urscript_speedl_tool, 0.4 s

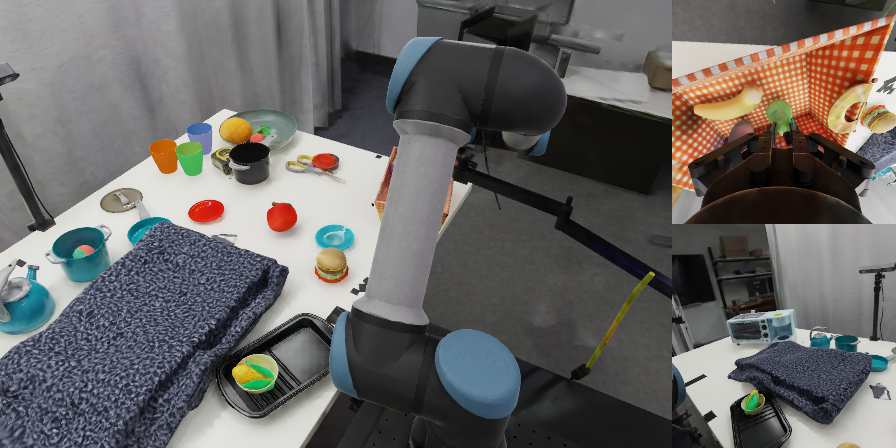R 193 812 1124, -44 90 0, -45 -22 -87, 19. Camera 892, 0 64 77, 100 0 0

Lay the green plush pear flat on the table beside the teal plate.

speedl(in_tool([-0.014, 0.008, -0.051, 0.00, 0.00, 0.00]), a=5)
rq_move(254)
